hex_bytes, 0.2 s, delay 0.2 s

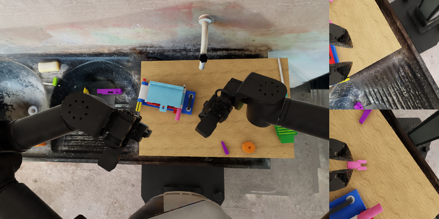R 92 814 51, -19 95 -23, -79 -1 61, 15. L -149 743 20, 1 100 2, -86 0 51, 27. Camera 890, -9 99 12, 100 9 0

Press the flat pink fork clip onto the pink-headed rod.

73D8936D665B6347FDFFF800800800800800800B3E
